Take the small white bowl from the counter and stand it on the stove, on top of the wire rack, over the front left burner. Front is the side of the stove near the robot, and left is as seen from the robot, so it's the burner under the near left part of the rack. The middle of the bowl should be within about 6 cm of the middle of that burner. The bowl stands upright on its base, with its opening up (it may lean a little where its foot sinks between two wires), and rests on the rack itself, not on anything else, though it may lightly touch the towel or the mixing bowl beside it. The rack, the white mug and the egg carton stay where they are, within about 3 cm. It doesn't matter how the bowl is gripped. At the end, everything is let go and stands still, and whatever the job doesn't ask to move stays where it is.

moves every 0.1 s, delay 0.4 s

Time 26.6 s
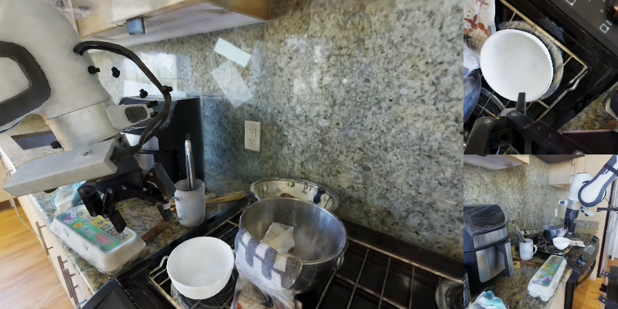C518 R465562334528596508404527507090e369438269

R502499500
hold
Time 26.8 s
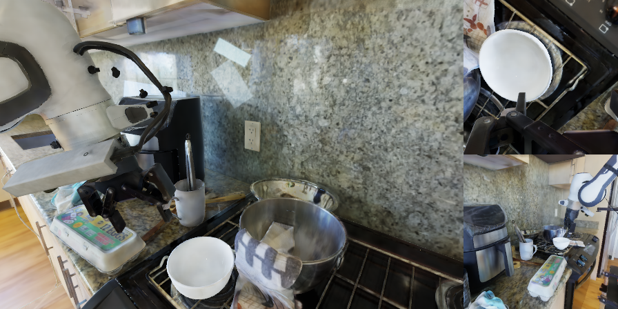C518 R465562334528596508404527507090e369438269

hold
hold
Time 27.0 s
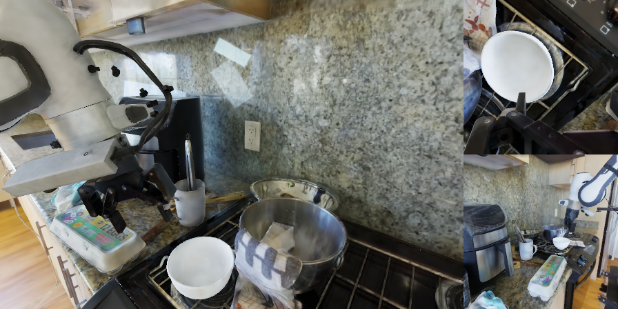C518 R465561334528596507404527507090e369438269

hold
hold
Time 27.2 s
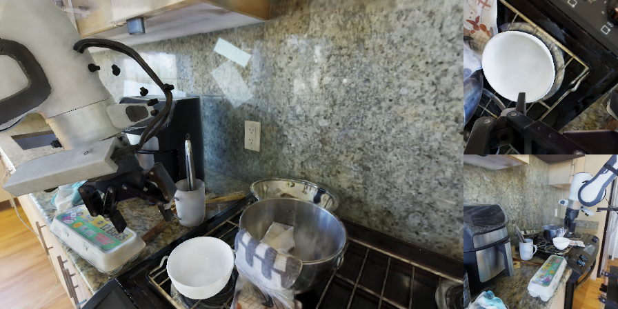C518 R466561334528596507404527507090e369438269

hold
hold
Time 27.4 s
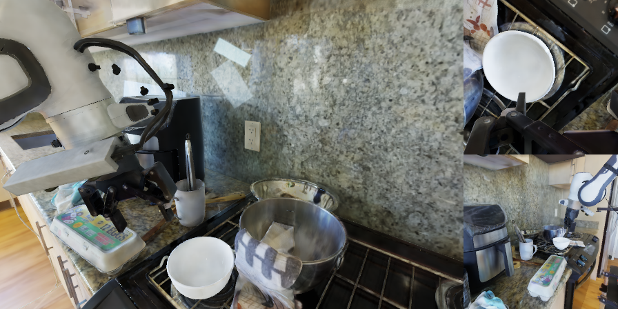C518 R466561334528596507404527507090e369438269

hold
hold
